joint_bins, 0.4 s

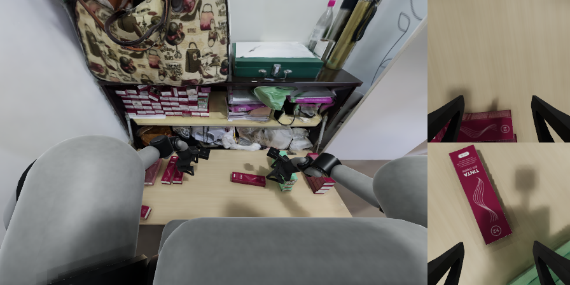R joints 3 62 -18 -119 14 34 -38, 454 -207 116, 29 46 -84, 84 -54 -1, 69. L joints -13 49 -30 -112 -26 18 -76, 465 156 137, -5 -30 -95, -99 17 0, 68. Torso joints 11. Base. Camera 65 61 718, 70 0 -72, 0 -100 0

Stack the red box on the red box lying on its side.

111 120 113 151 97 101 90 199 129 133 132 128 132 123 128 197 128 128 128 128
